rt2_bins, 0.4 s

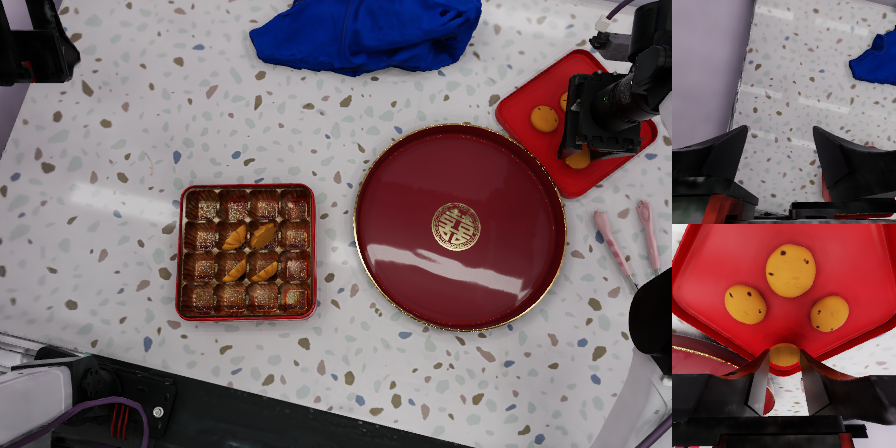R 486 -273 27, 18 3 -98, 15 -99 0, 41. L 370 416 219, 68 15 -71, 22 -98 0, 89. Camera 145 19 735, 21 4 -98, 22 -97 1

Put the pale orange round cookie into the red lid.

0 131 130 121 127 128 123 167 128 128 128 128 128 128 0
